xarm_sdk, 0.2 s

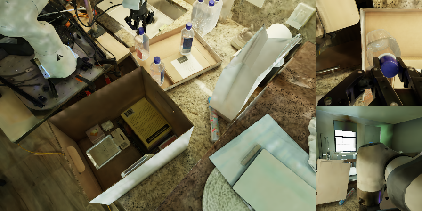R 192 348 202, 1 -2 -100, 31 95 -1, 30. Camera 756 -140 883, -31 33 -89, 74 68 -1
arm.set_servo_cartesian([192.2, 348.2, 202.3, -179.2, 0.6, 161.9])
arm.set_gripper_position(290)

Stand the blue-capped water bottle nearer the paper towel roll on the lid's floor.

arm.set_servo_cartesian([188.7, 358.2, 189.4, -179.7, 0.0, 162.5])
arm.set_gripper_position(144)
